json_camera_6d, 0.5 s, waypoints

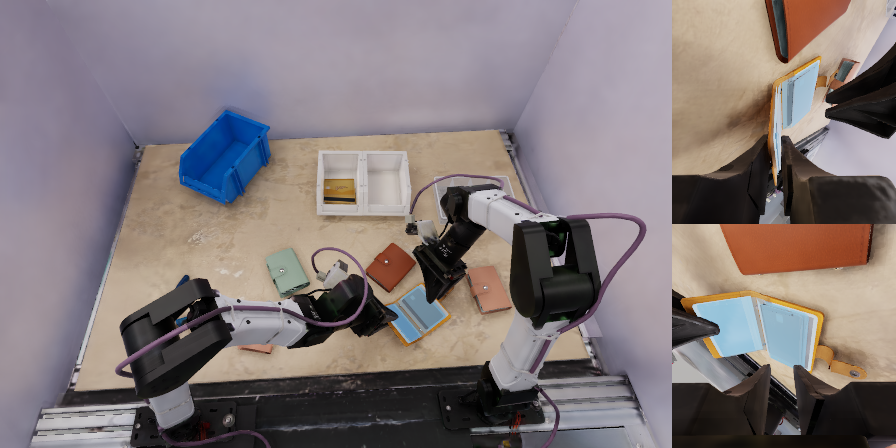R 218 156 860, -41 71 57, 72 -12 68, 24. L 115 202 842, 61 2 79, 55 -73 -41, 10. Camera 864, -1 -54 -84
{"right": {"position": [0.218, 0.156, 0.860], "rotation": [-0.554, -0.689, 0.468, 0.724, -0.121, 0.679], "gripper": 0.024}, "left": {"position": [0.115, 0.202, 0.842], "rotation": [-0.571, -0.684, 0.455, 0.551, -0.730, -0.405], "gripper": 0.010}}

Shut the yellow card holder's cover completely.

{"right": {"position": [0.218, 0.156, 0.860], "rotation": [-0.554, -0.689, 0.468, 0.724, -0.121, 0.679], "gripper": 0.025}, "left": {"position": [0.116, 0.204, 0.842], "rotation": [-0.556, -0.696, 0.454, 0.557, -0.718, -0.418], "gripper": 0.000}}
